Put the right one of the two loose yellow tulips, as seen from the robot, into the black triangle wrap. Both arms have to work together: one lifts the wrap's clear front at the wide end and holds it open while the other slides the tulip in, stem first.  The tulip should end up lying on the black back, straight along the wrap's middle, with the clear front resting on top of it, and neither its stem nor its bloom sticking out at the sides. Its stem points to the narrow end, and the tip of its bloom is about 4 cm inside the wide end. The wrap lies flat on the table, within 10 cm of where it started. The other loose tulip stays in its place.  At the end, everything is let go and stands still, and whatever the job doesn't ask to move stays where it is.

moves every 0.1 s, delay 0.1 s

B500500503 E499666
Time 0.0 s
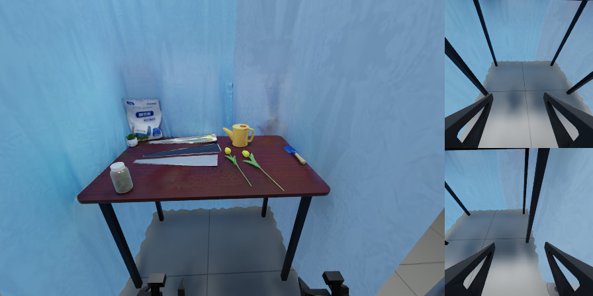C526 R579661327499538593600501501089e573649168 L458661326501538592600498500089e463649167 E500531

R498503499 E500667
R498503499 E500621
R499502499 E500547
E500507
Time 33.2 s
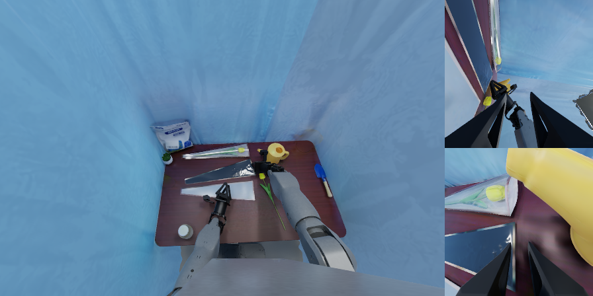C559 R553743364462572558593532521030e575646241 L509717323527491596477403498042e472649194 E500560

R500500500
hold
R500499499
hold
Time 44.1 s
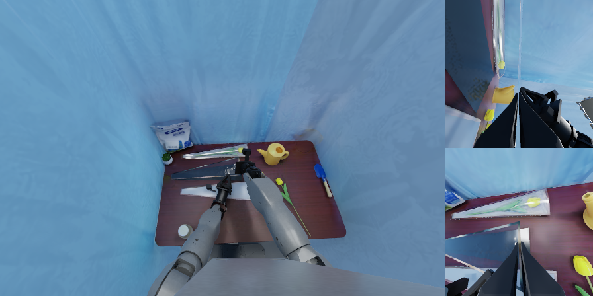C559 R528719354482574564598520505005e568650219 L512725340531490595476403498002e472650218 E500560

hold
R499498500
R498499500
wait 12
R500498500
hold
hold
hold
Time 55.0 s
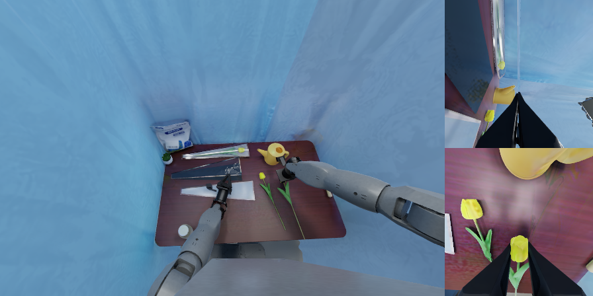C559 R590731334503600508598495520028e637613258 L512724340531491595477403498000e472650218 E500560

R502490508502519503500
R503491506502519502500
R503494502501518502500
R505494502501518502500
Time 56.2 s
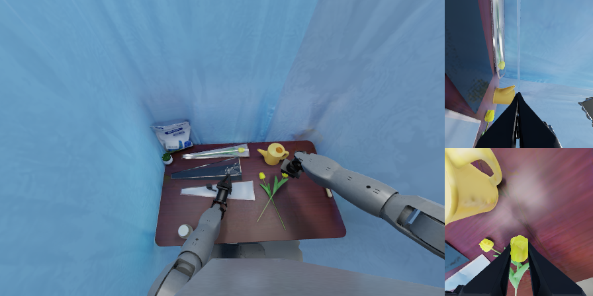C559 R594724340503599513581505442028e637617250 L512724340531491595477403498000e472650218 E500560

R504499502504518501500
R502500501504517502500e493512485
R503499502505518501500e491514483
R499502499505518501500
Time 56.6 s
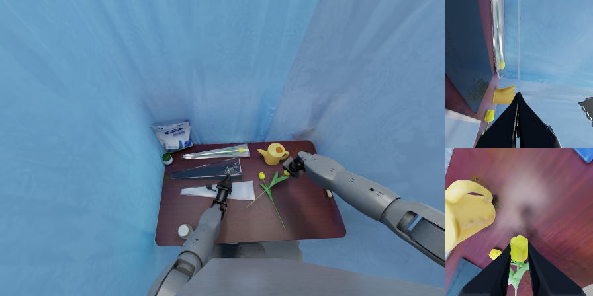C559 R597722343506598519562511422028e637620246 L512724340531491595477403498000e472650218 E500560

R496504496503517502500
R498502499504518502500
R502498505505518501500e486515485
R502497505505518502500e483517484
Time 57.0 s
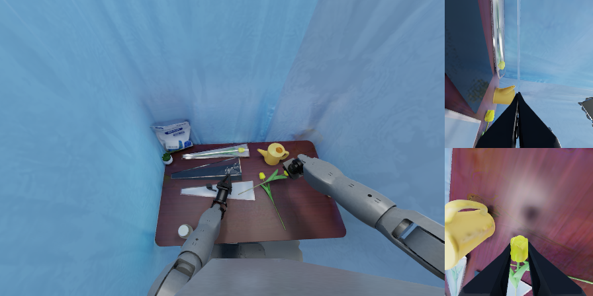C559 R598723343510597523540517410028e633624242 L512724340531491595477403498000e472650218 E500560

R498501500505518502500
R495506495503517502500
R496503499504518502500
R492499506504515502500e476516491
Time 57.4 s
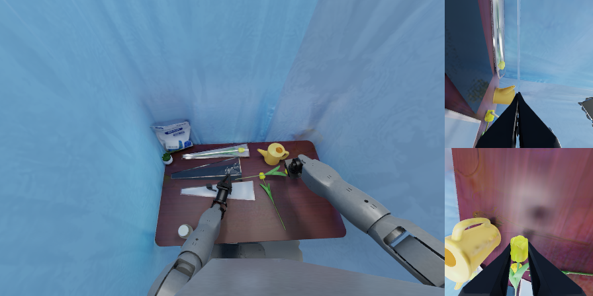C559 R599724343515596525515523404028e628630237 L512724340531491595477403498000e472650218 E500560

R487499508504511501500e473516494
R470505504501505502500
R458511498
R471505501
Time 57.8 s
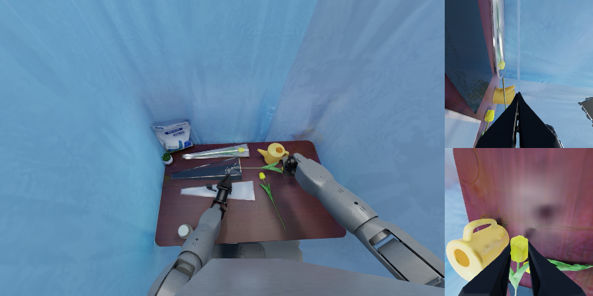C559 R593724346517595527501527404028e619635236 L512724340531491595477403498000e472650218 E500560

R474500508500499501500e479506507
R473499512500499500500e476506510
R476499511
R467500508499498501500
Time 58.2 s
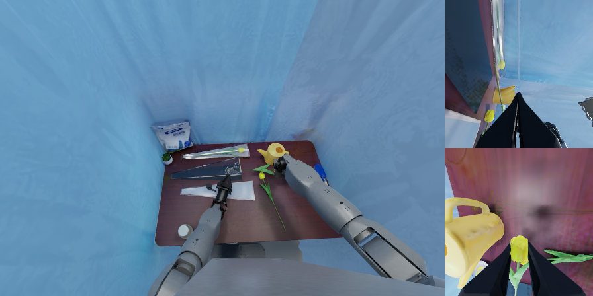C559 R583727346516595525502525403028e612639238 L512724340531491595477403498000e472650218 E500560

R465502507499497501500
R472500509
R472499511500498501500
R469501510
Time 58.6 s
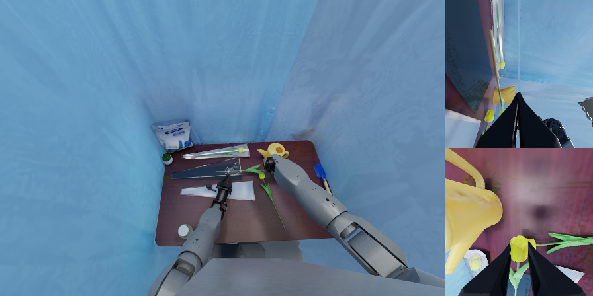C559 R570730347513596523505523403028e604640241 L512724340531491595477403498000e472650218 E500560

R476500510500499500500
R470501509499498501500
R467504508498498501500
R476501509
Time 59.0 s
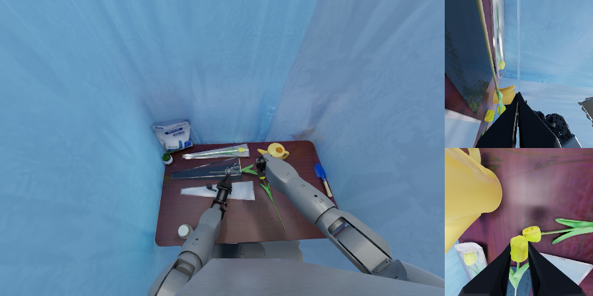C559 R560733348513597521506520402028e597641245 L512724340531491595477403498000e472650218 E500560

R475502509498498502500
R477506509497498502500
R484504509497499501500
R482501509498499502500
